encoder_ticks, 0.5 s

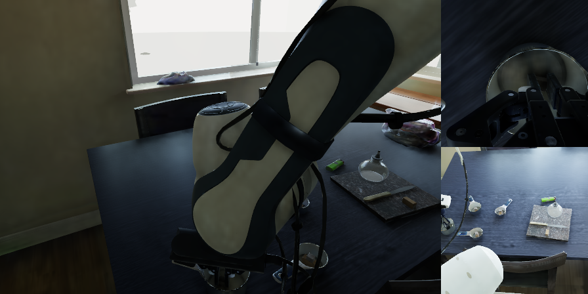R joints 44 49 -9 -108 16 156 61, 502 342 19, 0 0 -100, 62 78 0, 15. Camera 186 513 483, 79 -42 -45, -47 -88 0
2552,2605,1945,821,2236,3819,2747,15

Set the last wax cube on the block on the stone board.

2564,2460,1913,735,2209,3757,2719,0
